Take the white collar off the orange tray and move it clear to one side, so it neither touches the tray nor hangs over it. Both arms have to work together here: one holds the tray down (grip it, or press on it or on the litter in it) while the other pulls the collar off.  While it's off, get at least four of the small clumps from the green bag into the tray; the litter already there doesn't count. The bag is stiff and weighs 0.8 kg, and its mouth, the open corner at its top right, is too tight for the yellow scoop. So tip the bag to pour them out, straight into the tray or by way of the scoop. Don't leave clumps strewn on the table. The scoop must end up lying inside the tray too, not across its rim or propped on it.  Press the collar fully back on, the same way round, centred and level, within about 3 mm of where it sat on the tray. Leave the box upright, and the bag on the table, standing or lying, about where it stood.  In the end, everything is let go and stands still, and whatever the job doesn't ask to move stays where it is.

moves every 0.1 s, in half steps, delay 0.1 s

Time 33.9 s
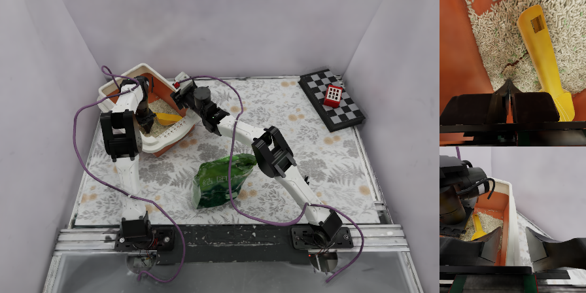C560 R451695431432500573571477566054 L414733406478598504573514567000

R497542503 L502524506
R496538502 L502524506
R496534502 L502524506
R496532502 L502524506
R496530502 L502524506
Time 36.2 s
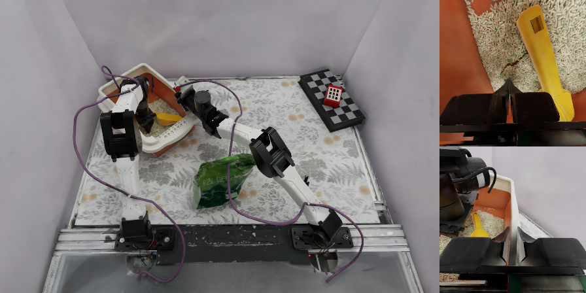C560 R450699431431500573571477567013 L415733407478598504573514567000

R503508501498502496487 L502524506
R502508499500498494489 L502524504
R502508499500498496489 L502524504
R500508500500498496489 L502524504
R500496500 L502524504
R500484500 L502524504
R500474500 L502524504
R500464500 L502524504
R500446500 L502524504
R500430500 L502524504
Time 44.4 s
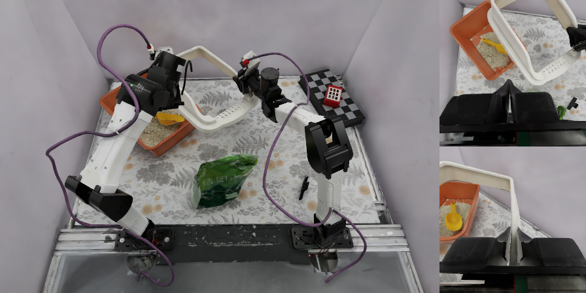C560 R510683436438507578577488562012 L458652380489566574599501514000

R564428487514498514490 L513464479518502506500
R569430489514500514490 L512464482519502505500
R566432486514500514490 L512466482519500505500
R577442481514500514490 L523466478519504505500
R561438486513500512490 L514464481517502504500
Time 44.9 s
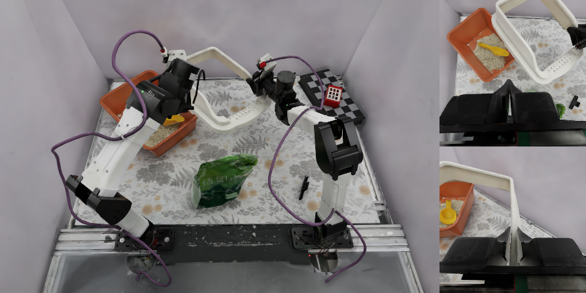C560 R525686436440506580579490560012 L466652378493562578600503507000

R566442488515502511490 L513466484517502504500
R565446484515502511490 L513466484519502505500
R573454479515500511490 L527470480520504507500
R558448483515500509490 L516470481518502506500
R561450486515502509490 L515466483519502505500
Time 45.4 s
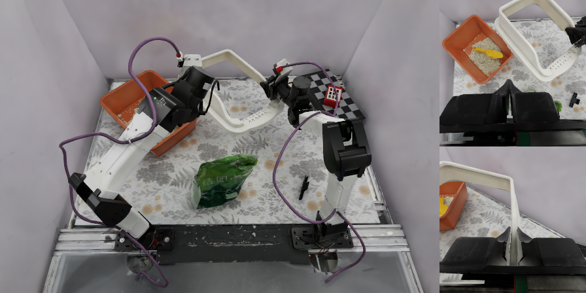C560 R540690435444506583582492556012 L475652376498558582600505500000

R558456483516502508490 L515468485519502505500
R568468476516504507490 L527472482520506507500
R555462482514502507490 L517470484518504506500
R556470484515504505490 L516470487519502505500
R549474482516504502490 L519472488519502505500
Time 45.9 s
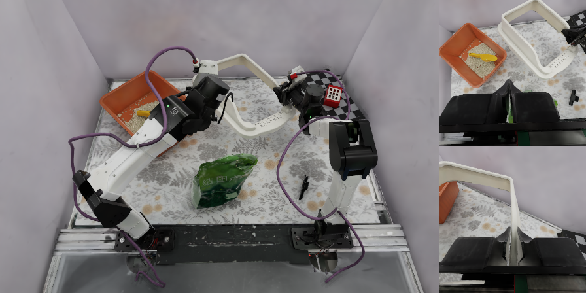C560 R552694433448505585585492552012 L483652374501553585600507494000

R554494478515504500490 L532478483520504507500
R543490483513504499490 L520476485518502506500
R538500487516506496490 L521478487519502505500
R530518488516506491490 L524484490518502506500
R530546483513508488490 L535488486518504508500
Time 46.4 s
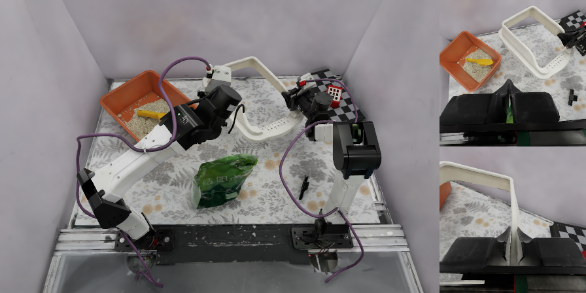C560 R559699430451502587587489549012 L491653372506547588599510488000

R529542490509508490490 L523482488518502506500
R523552493508510488490 L525486492518502506500
R516546496510510487490 L525492492516500507500
R512544497512512487490 L529490490516502507500
R507546497510510487490 L528492489516502507500
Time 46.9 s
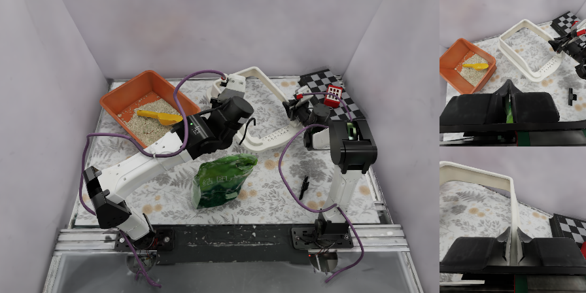C560 R562712427455505589587483546012 L500655369511542590598513482000

R506524500509508490490 L510488494513498505500
R503510501510506494490 L507488495513498505500
R502502504509504496490 L508486494512498504500
R502506504510504498490 L510490492512498504500
R501512502506504498490 L510492492510498504500
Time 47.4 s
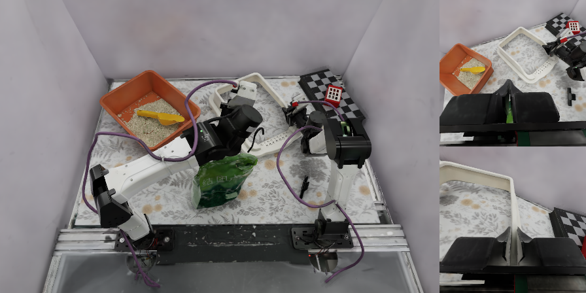C560 R563718427457505590588478543012 L505656368514538591597515479000

R501512502506504498490 L506490493510498504500
R501508502 L504488494510496504500
R501506502506502500490 L503490492509496505500
R501510502 L503490492509498505500
R503510501 L500490494509496505500
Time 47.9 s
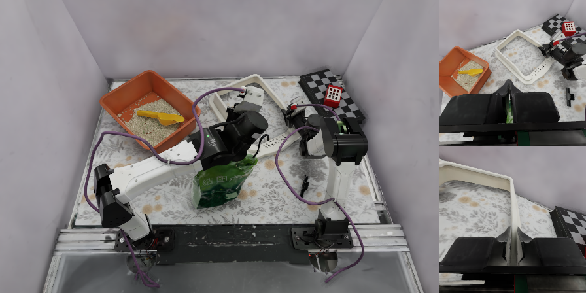C560 R563721427457503590588477542012 L509657367516536592596516477000

R502508499 L492488497509496505500
R503506501 L488484498506494504500
R502508499 L487484499506494504500
R502506499 L486484497505494502500
R502506499 L486482497505494502500
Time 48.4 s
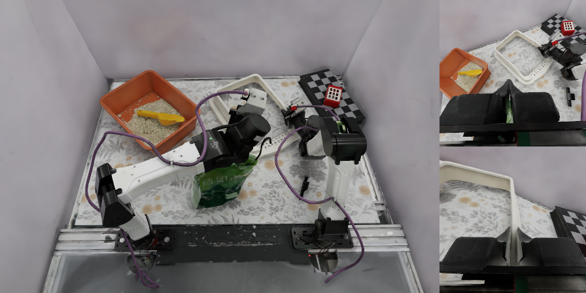C560 R563721427457502590588477542012 L510658367515535593596518477000

R502508499 L488484496505496502500
R502508499 L490486497
R502508499 L490488497
R502508499 L493488499
R502506499 L495490498
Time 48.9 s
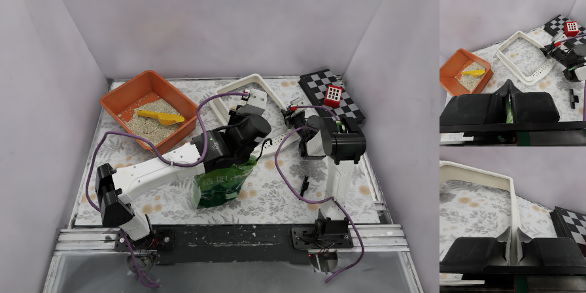C560 R562721427458502591588477542012 L509657367513533594596520480000

R502506499 L497490497
R502506499 L497490497
R502504499 L497492497
R502504499 L497492499
hold
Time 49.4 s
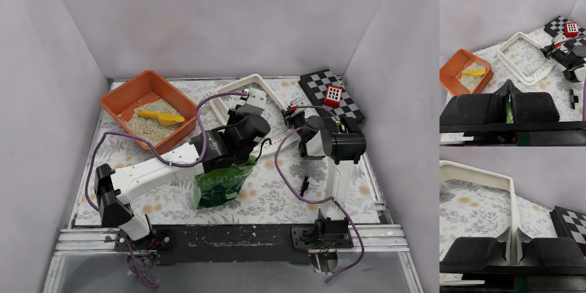C560 R563721427458502591588477541012 L508656366513532594596519480000

hold
hold
hold
hold
hold
hold
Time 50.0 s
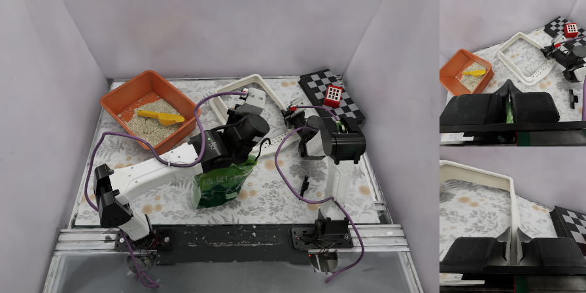C560 R563721427458502591588477541012 L508656366513532594596519480000

hold
L502504499
L502504499
R500502500499500498540 L516512496501502502500
R500502500499500498540 L530520490503504503500
R497476499498500501538 L544528486506508504500
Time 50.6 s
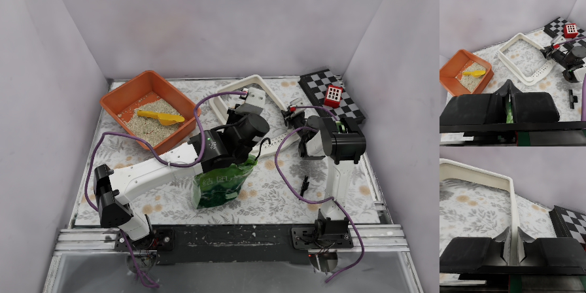C560 R563722427459503591588474541048 L509655366514532594596519479000

R496452495498500505506 L554538484509508505500
R497436482499500507500 L561552486510506509500
R497414471503498507500 L566562486513506510500
R493406457502494506500 L565564484513506510500
R491416447498490501500 L562560483514506507500
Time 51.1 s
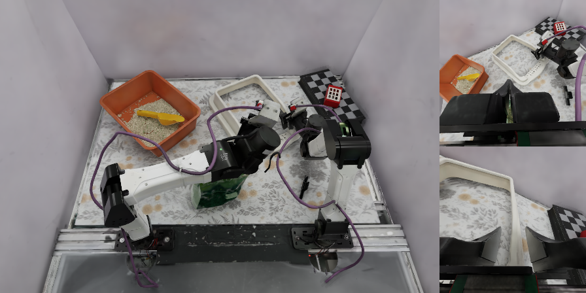C560 R563717423459506591587474541054 L520661361521528594593524472000

R481430447490482496500 L556554484515506505500
R469440452485474491500 L553552482515506505500
R458450457480470489518 L547554483515504505500
R451462453477466486518 L545554484514504503500
R442462453477464486513 L541558483512504504500
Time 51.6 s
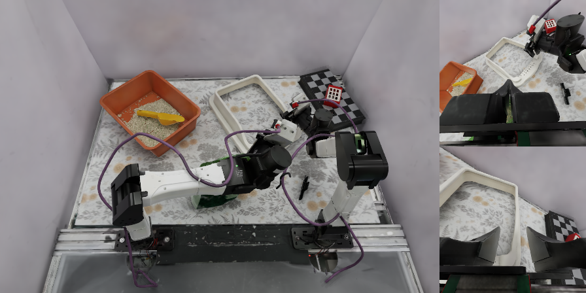C560 R561707414452517586581470551071 L530669357527522594590529467000

R433452454479464485500 L536558483512504504500
R423444449481462486500 L534558482512504504500
R421440444481462486500 L531558481510504504500
R423438439479462487500 L527558480510504504500
R425438433479464487500 L521558483510504503500
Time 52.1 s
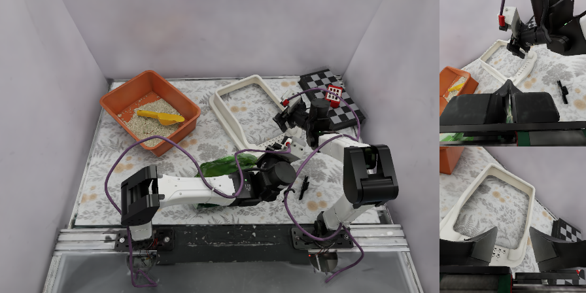C560 R550700407440533573565466568071 L536676353531518593587533465000

R443450446484472492500 L513548488507502501500
R445450440484472493500 L511548489507500501500
R446450436484472492500 L512546487507500501500
R448446441487474495500 L508548488506500504500
R443432435490472496500 L507556484505502507500
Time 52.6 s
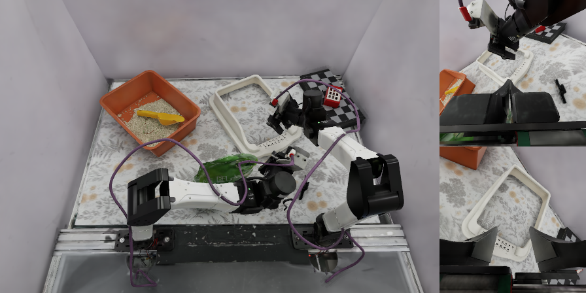C560 R540694398434546559549467580071 L539681350534514593586535463000

R446428427490472496500 L503556486504502505500
R452434431488474496500 L500552489506502504500
R449430424488472496500 L501554487506502504500
R452432416485472495500 L501554487506502504500
R456434414486474497500 L501550487
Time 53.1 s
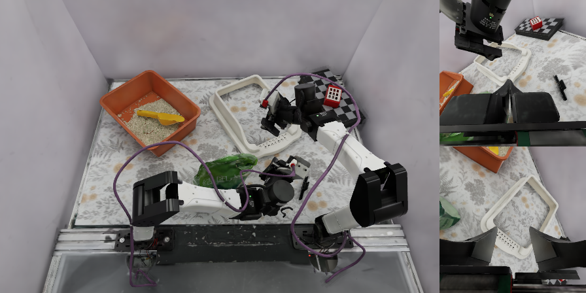C560 R532687388430554547534468588071 L540687348536512593584538462000

R456432408486472497500 L499550487504502505500
R461432404486472497500 L497550488
R462430401485472495500 L495552489504502505500
R462430397485472495500 L495554487504502505500
R465432393485472495500 L493554488504502505500
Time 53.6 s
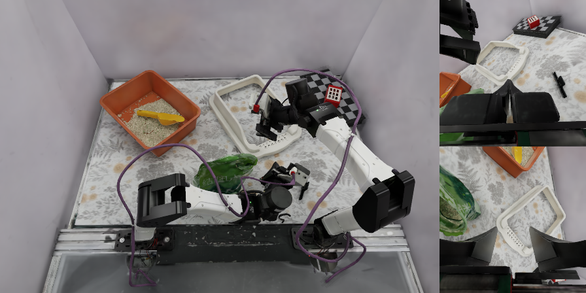C560 R524678375428562531516471594071 L541692346538511592583540461000

R468436390484472493500 L493552488
R481448413488480496500 L492544490
R481450413488480496500 L492544490503502503500
R481454411487480495500 L491546489
R475446402487478495500 L491550489504502505500
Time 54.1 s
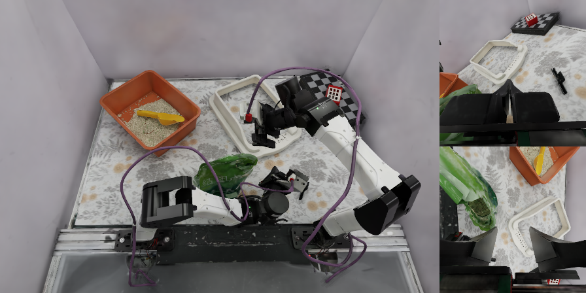C560 R519671361429568516499475597071 L541696344539509592582541461000

R478452420490482497500 L492544490
R477464423487482495500 L490542491
R474472422486482493500 L488540492502502504500
R464468417485478491500 L488542492
R452474420488476492500 L487546490502502506500
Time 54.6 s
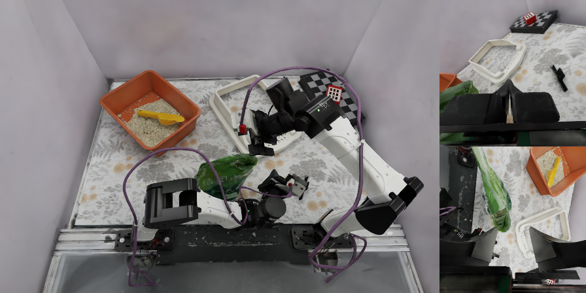C560 R512663346430571503481477595071 L541699343540508591581542460000

R454484435488480492500 L489546489502502506500
R459492448488486492500 L489544489502502506500
R465492458489490494500 L490540491
R470490469492494497500 L489538494
R473490476493496499500 L489536494
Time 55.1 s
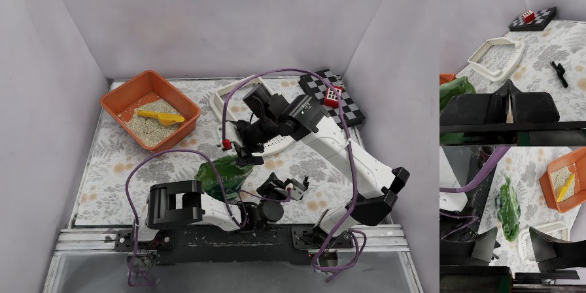C560 R503663338434575492466480592071 L541702342541508591580544460000

R477490481493498499500 L487536495
R479490485492500501500 L486536493502502506500
R481490484492500501500 L487536495
R482490483492500501500 L487536495
R479488485494498500500 L489534494
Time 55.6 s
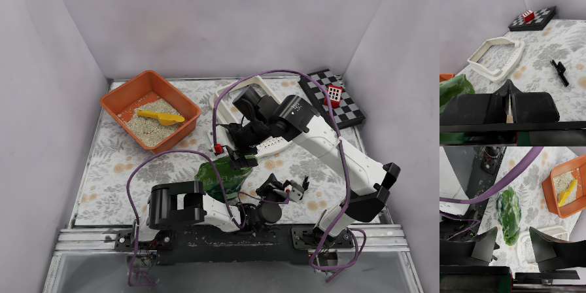C560 R499663336436576490463480591071 L540703342542507591580545460000

R481488486492500501500 L489532494
R488490487492502501500 L491532493
R495490487492504501500 L490532496
R499488487493504503500 L490532496
R499488487493504503500 L490530496
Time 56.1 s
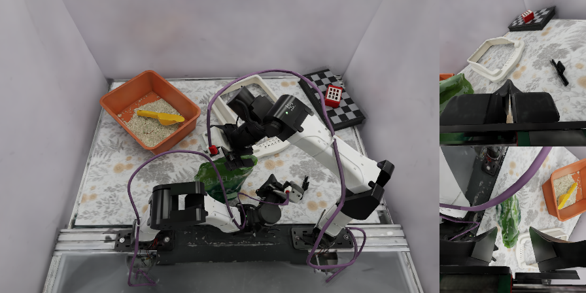C560 R497664336436576489461481590071 L540704341542507590580544460000

R499488487493504503500 L490530496
R499488487493504503500 L490526496
R499488487493504503500 L495516498
R498488490494502502500
R499488492
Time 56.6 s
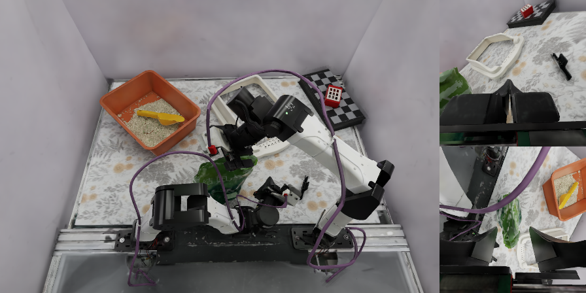C560 R497663335436576489462482591071 L539708341542508590579546459000

R499490492
R500498494
R500502494
hold
hold
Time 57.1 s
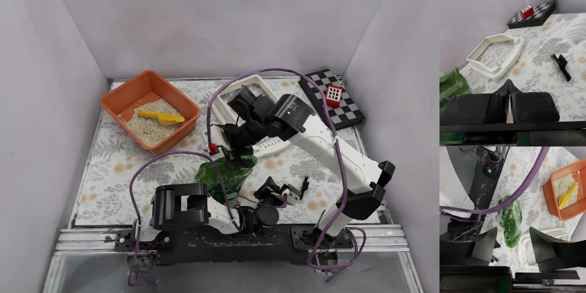C560 R497662335435575488463483591071 L539708341542508590579546459000

hold
hold
hold
R487520499499498503500
R477536496499496503500
R474540495
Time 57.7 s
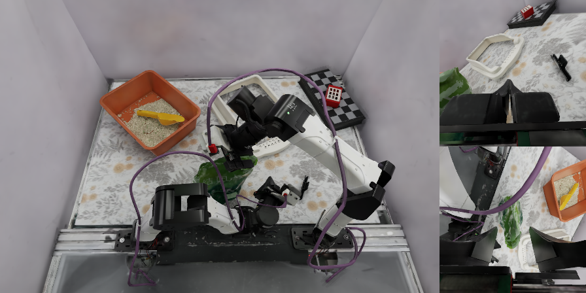C560 R496665334436576486462485591071 L539708341542508590579546459000

R471532499500498506500
R469518504504498509500
R472516505504500509500
R476514504504500509500
R478512505503500507500
